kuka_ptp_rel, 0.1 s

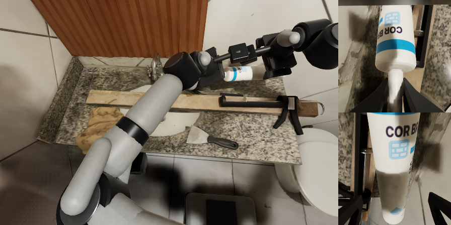R joints -74 18 -60 -90 -17 48 -79, 586 19 225, 25 3 -97, 95 20 25, 78. L joints -46 64 -36 -114 23 28 -53, 562 153 209, 32 -54 -78, -95 -19 -25, 16. Torso joints 700. Base. Camera 189 263 671, 44 9 -89, 6 -100 -7

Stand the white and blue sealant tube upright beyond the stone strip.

R: PTP_REL {A1 0.00, A2 -0.46, A3 0.00, A4 0.44, A5 0.00, A6 0.50, A7 0.30}
R: GRIP(78.7)
L: GRIP(0.0)
